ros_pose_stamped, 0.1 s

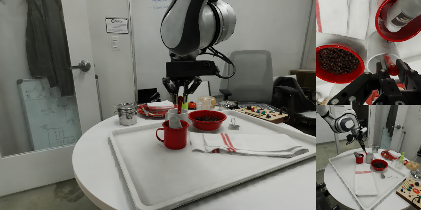R 625 129 161, 31 -17 -93, 47 88 0, 18. Camera 117 497 310, 85 -46 -26, -48 -87 -3
pose: {position: {x: 0.6253, y: 0.1286, z: 0.1610}, orientation: {x: 0.240, y: 0.953, z: -0.046, w: 0.176}}
gripper: {position: 0.0183}

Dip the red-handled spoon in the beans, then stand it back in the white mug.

pose: {position: {x: 0.6288, y: 0.1294, z: 0.1600}, orientation: {x: 0.240, y: 0.953, z: -0.048, w: 0.180}}
gripper: {position: 0.0003}
